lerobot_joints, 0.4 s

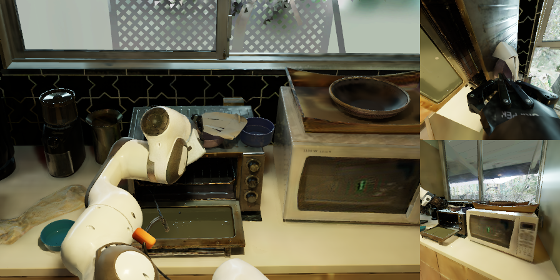R joints -49 -69 67 -141 56 146 94, 527 177 297, 76 -22 -61, 59 -16 79, 6. Camera -647 63 1041, 84 6 -53, 8 -100 1
{"j1.pos": -49.4, "j2.pos": -69.4, "j3.pos": 67.1, "j4.pos": -140.6, "j5.pos": 55.8, "j6.pos": 146.3, "j7.pos": 94.3, "grip.pos": 6}

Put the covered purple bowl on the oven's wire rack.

{"j1.pos": -47.6, "j2.pos": -70.2, "j3.pos": 64.4, "j4.pos": -141.0, "j5.pos": 55.1, "j6.pos": 144.5, "j7.pos": 93.5, "grip.pos": 0}
